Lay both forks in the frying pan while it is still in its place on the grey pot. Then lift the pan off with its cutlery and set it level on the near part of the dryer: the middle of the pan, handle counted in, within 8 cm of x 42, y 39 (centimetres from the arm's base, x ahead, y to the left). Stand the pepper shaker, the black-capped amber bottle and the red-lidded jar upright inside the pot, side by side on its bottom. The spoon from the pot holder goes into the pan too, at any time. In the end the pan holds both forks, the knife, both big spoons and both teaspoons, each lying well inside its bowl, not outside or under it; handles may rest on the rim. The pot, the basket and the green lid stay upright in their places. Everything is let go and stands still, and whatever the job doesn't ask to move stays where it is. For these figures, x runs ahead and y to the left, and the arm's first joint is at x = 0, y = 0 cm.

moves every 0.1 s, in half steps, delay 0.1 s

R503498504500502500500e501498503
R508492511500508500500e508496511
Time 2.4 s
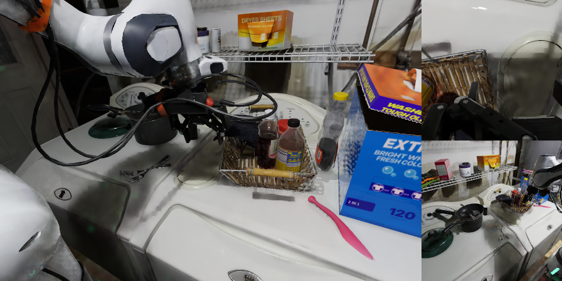C531 R489575372513599511406509533084e411470276

R518484522501518503500e516492523
R530472539500528504500e527488542
R542464556500538504500e538484560
R550458572498548508500e549480579
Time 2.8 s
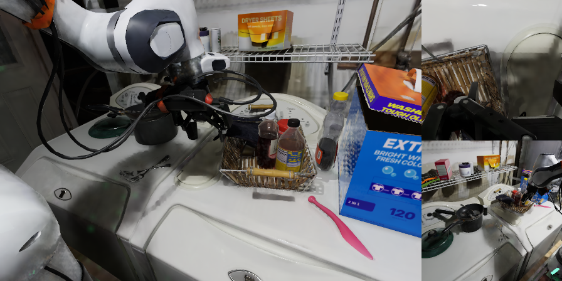C531 R492572375514598511410508543084e414469279

R554456586497556510500e559480595
R556458600497562512500e565484609
R557460612498566513500e571488620
R557466622498570513500e574496628
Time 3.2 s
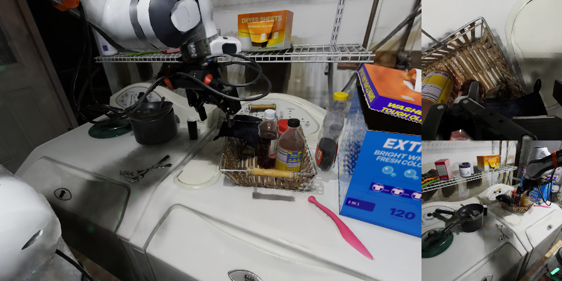C531 R498566384513599508423505564084e419467288

R554472628498572513500e575504631
R551478631498574513500e576512634
R547484633498574513500e574520633
R542488631498572513500e571528629
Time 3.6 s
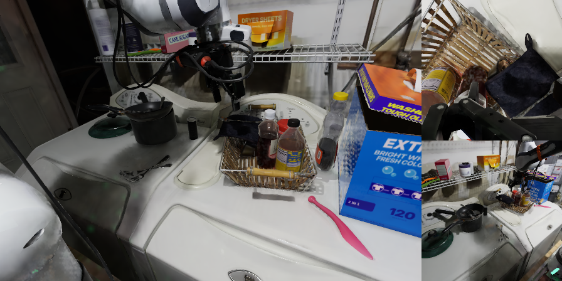C531 R506562401512599505450501587084e428467304

R535494626499568511500e566536622
R532498615499564511500e561540613
R525502605497558510500e555542602
R520502594497552510500e547542591
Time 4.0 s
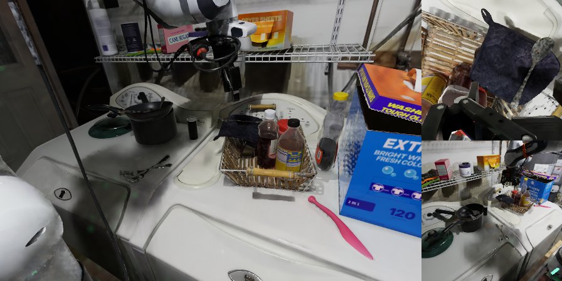C531 R510561419509600502485500599084e437472321

R515502580498544508500e541540577
R509502564498536508500e531534561
R504500546499526506500e522524542
R500496529499516506500e514516527
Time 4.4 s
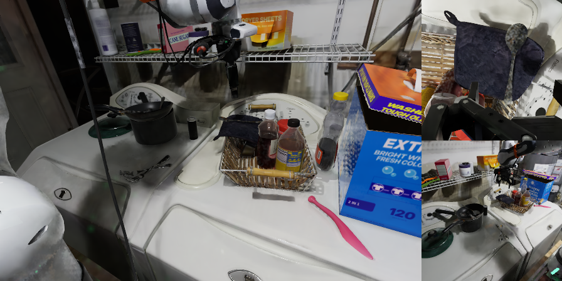C531 R513563429507600500504500600084e441476329

R499492517500510504500
R496490509500506504500
R495490506500504504500
R494492504500504504500
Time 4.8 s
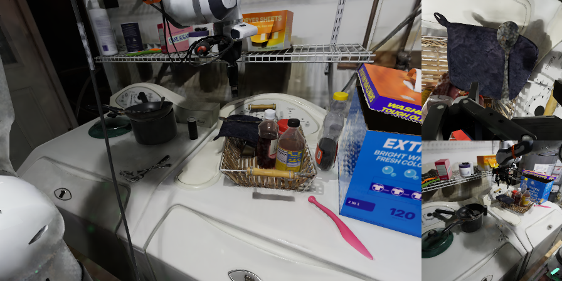C531 R513563431507600500506500600084e443477332

R494492504500504504500
R494494504
R496496503
hold
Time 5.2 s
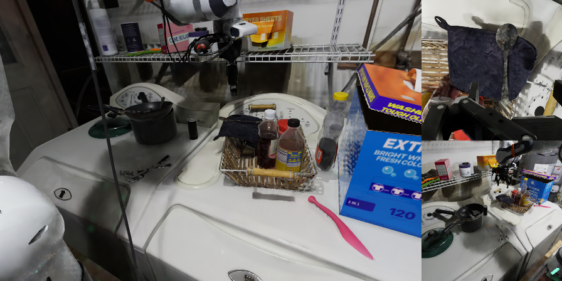C531 R513562431506600500508500600084e443477332

hold
hold
hold
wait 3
R488516501501498503467
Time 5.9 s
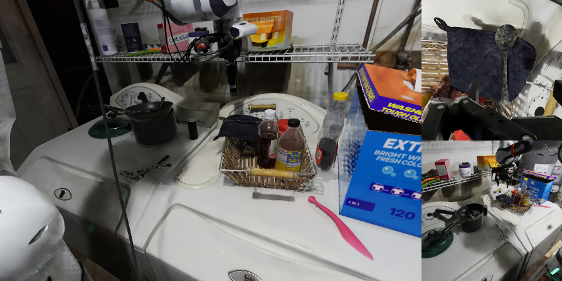C531 R512562431505600499508500600084e443477332

R479532503500498504467
R463556502500496504469
R451574501501496507479
R450576503502494505489
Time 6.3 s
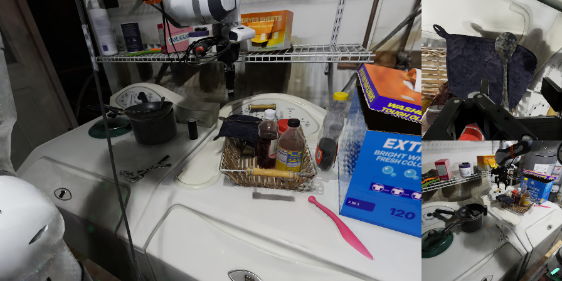C531 R509566432502600499507501600057e443478333

R462574502503496504500
R476564500
R486556498
R493542497
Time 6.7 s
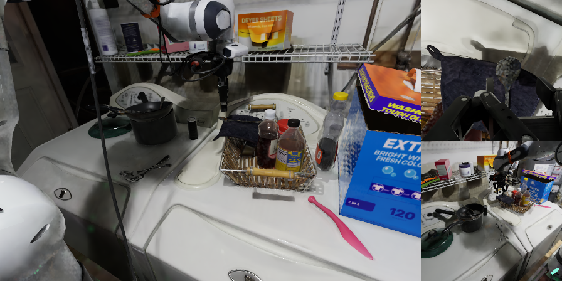C531 R503577432499600498505502600051e443479335

R495536497
R496530498
R496528498
R496526498
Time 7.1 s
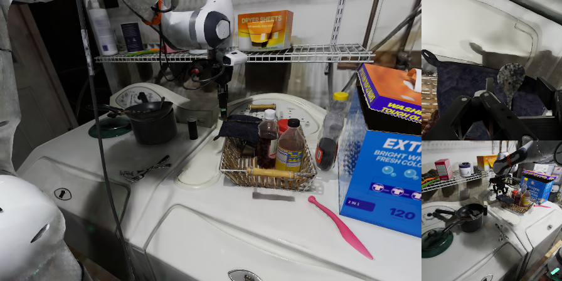C531 R503581432499600498505502600051e443479336

R496522498
R498522499
R498524499
R498522499
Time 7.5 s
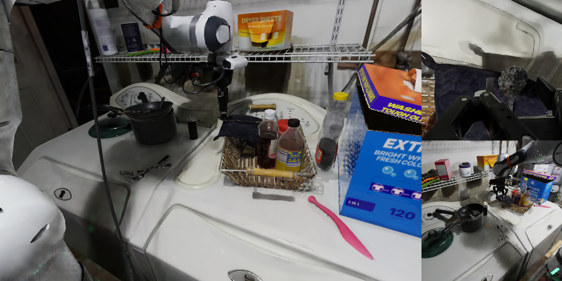C531 R503584432499600498505502600051e444480336

R498518499
R496512498
R496508498
R496506498
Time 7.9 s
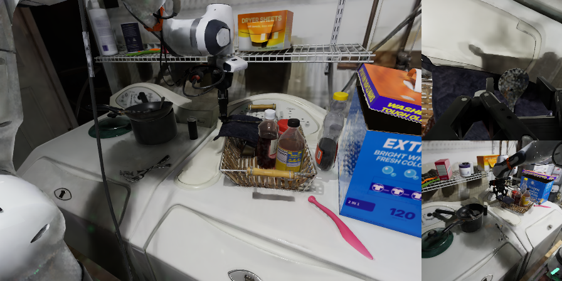C531 R503586432499600498505502600051e444480337

R497504496
R495500496
R495496496
R495494496
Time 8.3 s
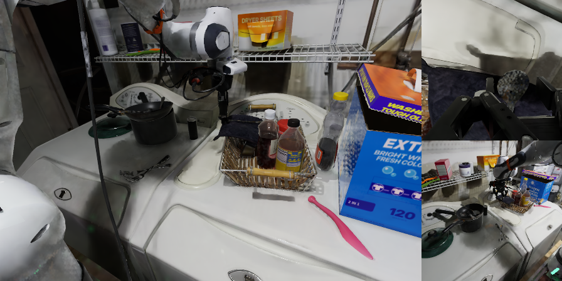C531 R503587433500600499505501600051e444480336

R497494496
R499496497
hold
hold
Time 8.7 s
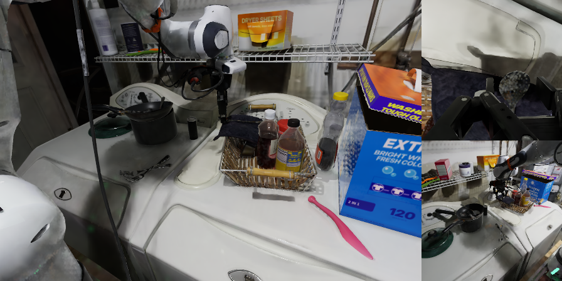C531 R503586432500600500505500600051e443479336

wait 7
R502506501
R502510501
R502510501500500500460
R504508502502500501460
R503506504502500501460
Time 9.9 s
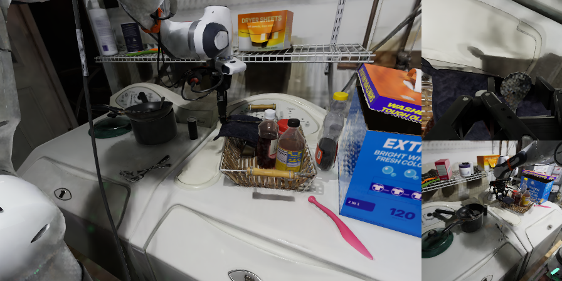C531 R502587432500600500505500600039e443479335

R504506502500500500461
R504506502500498500464
R504504502500498500464
R504504502500498500464
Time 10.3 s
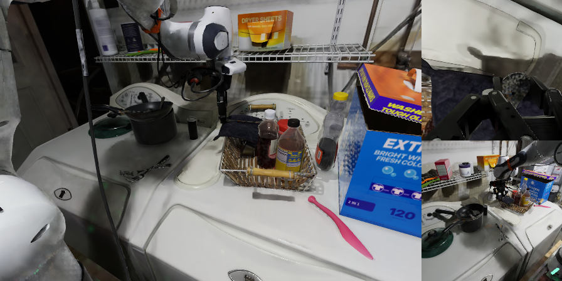C531 R502587432500600500505500600036e443479335

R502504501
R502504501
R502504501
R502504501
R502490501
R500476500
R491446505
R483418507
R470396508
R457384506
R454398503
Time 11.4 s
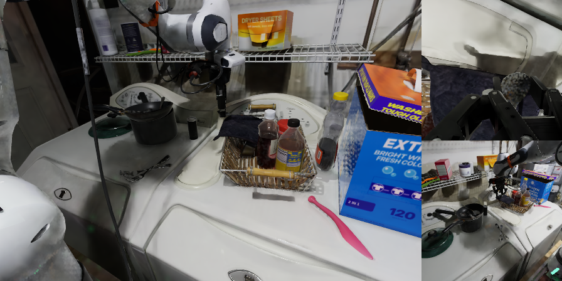C531 R501580434501600502504498600036e442478334

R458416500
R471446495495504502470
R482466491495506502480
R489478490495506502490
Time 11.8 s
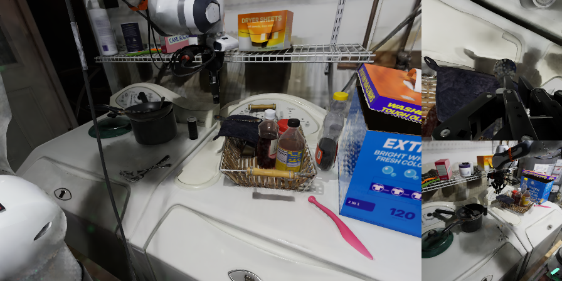C531 R497570436500600502502498600003e440476332

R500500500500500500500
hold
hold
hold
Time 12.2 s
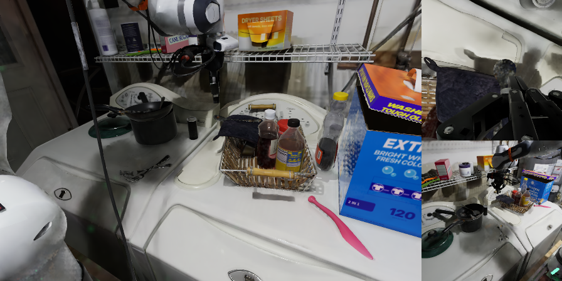C531 R497570436500600502503498600000e440476332

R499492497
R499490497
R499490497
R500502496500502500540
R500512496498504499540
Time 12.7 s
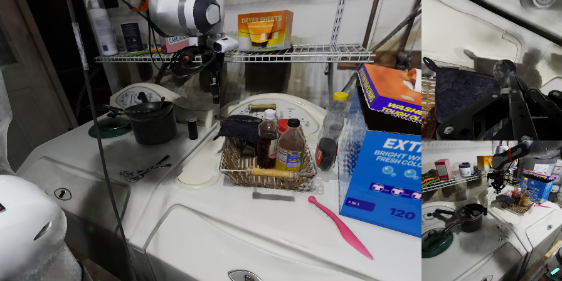C531 R497571436500600502502498600002e440476332

R501524494497506501540
R502536492497508501540
R503544493497510501533
R504548495497510501524
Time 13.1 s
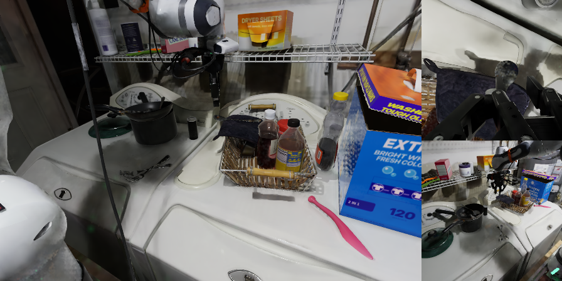C531 R497572436500600501503499600034e440477332

R504550495497510501515
R504548497498508499505
R501540498498508499500
R501534498498506499500
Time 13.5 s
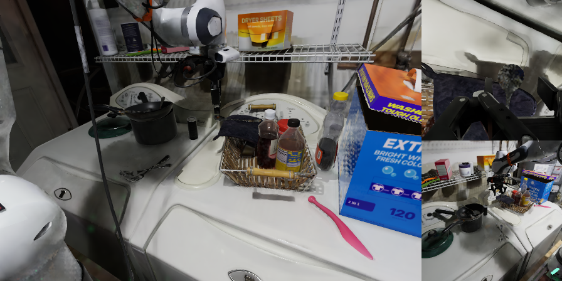C531 R497579435500600500505500600054e441478334

R501530498498506499500
R501528498
R501526498
R501528498
